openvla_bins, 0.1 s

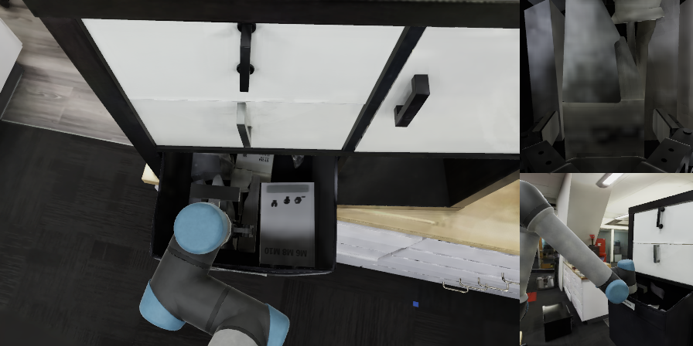R -87 122 877, 0 15 99, 100 8 -2, 85. Camera 1051, 1 -34 -94

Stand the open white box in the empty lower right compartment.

128 128 129 128 128 128 255
